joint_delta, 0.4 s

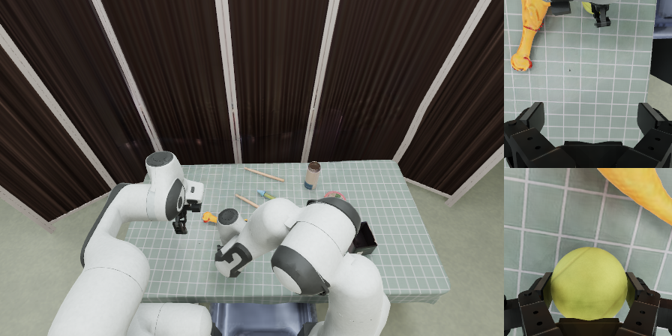R joints 48 16 0 -143 0 159 -6, 313 95 43, 0 0 -100, 14 -99 0, 62. L joints 0 -40 0 -153 0 112 45, 331 251 313, -1 1 -100, -100 -1 1, 85. Camera -116 -9 1147, 63 3 -77, 1 -100 -3

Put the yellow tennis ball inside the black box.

R500374500494498379501460
